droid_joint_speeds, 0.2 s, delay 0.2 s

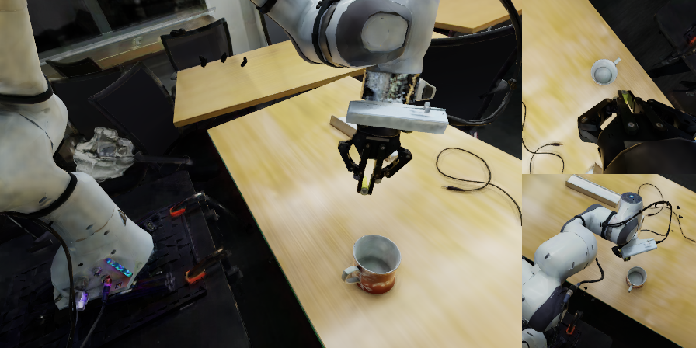R joints -13 27 -2 -109 -16 119 -54, 525 -190 211, -31 -18 -93, -72 68 11, 16. Camera 240 -487 628, 20 72 -66, 89 -41 -18

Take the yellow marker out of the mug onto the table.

[-0.61, 0.46, 0.45, -0.20, 0.54, 0.93, -1.09, 1.00]
